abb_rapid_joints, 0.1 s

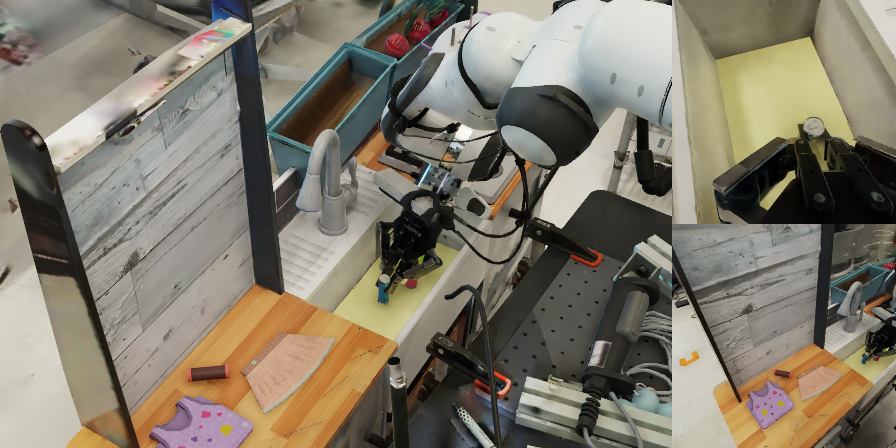R joints -1 88 -27 -70 85 116 28, 591 -99 -70, 10 61 -79, 99 -16 0, 16. Camera -5 795 1050, 45 -58 -68, -79 -62 0
MoveAbsJ [-1.1,88.3,-26.8,-69.6,84.9,115.9,27.9], vmax, fine, tool0;
g_MoveTo 16.5;

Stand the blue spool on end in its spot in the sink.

MoveAbsJ [-1.1,88.4,-26.8,-69.6,84.8,115.9,28.0], vmax, fine, tool0;
g_MoveTo 0.4;
